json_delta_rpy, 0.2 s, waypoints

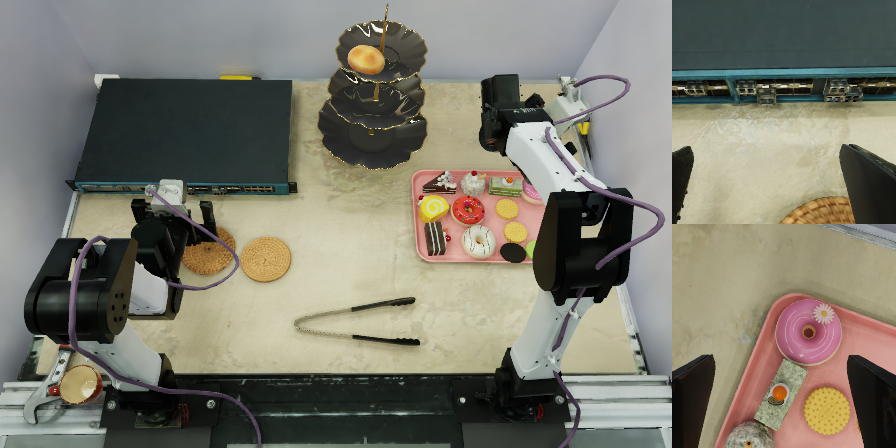R 439 -395 138, 31 -78 -54, -94 -35 -4, 81. L 369 299 53, 97 -2 -23, -2 -100 -3, 88. Camera -147 16 954, 47 -2 -88, -2 -100 1

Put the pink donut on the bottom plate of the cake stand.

{"right": {"position": {"x": -12.3, "y": -19.8, "z": -32.0}, "rotation": {"roll": -0.5, "pitch": 3.4, "yaw": -4.2}}, "left": {"position": {"x": 0.2, "y": 0.0, "z": 0.3}, "rotation": {"roll": 0.0, "pitch": -0.1, "yaw": 0.0}}}
